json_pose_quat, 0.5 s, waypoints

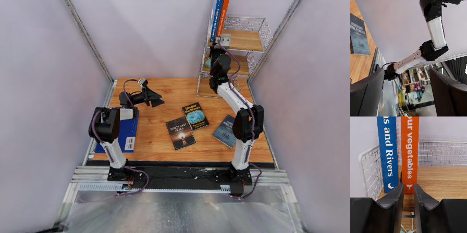R 602 -197 437, 90 -10 43, -12 -99 2, 12. L 366 107 247, 21 -97 14, -22 9 97, 61. Camera -114 11 864, 51 2 -86, 2 -100 -1
{"right": {"position": [0.602, -0.197, 0.437], "rotation": [0.058, 0.532, -0.024, 0.845], "gripper": 0.012}, "left": {"position": [0.366, 0.107, 0.247], "rotation": [0.739, 0.656, 0.006, 0.153], "gripper": 0.061}}

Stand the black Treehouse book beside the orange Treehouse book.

{"right": {"position": [0.539, -0.192, 0.409], "rotation": [0.010, 0.588, -0.017, 0.809], "gripper": 0.000}, "left": {"position": [0.366, 0.107, 0.248], "rotation": [0.739, 0.656, 0.005, 0.153]}}
